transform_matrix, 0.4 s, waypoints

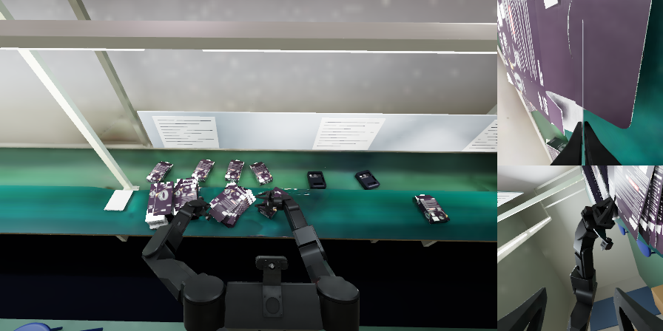R 541 23 161, 4 100 0, -40 2 -91, 59. L 572 312 54, 52 -51 -69, -48 49 -73, 2. Camera -100 66 1247, 64 0 -77, 1 -100 0
right matrix: 0.914 -0.404 0.041 0.541 -0.037 0.018 0.999 0.023 -0.405 -0.915 0.001 0.161; gripper: 0.059
left matrix: -0.708 -0.475 0.522 0.572 -0.706 0.494 -0.508 0.312 -0.016 -0.728 -0.685 0.054; gripper: 0.002

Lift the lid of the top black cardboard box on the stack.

right matrix: 0.913 -0.405 0.041 0.541 -0.037 0.018 0.999 0.023 -0.405 -0.914 0.002 0.161; gripper: 0.060
left matrix: -0.632 -0.380 0.675 0.537 -0.775 0.314 -0.549 0.317 -0.003 -0.870 -0.493 0.065; gripper: 0.000
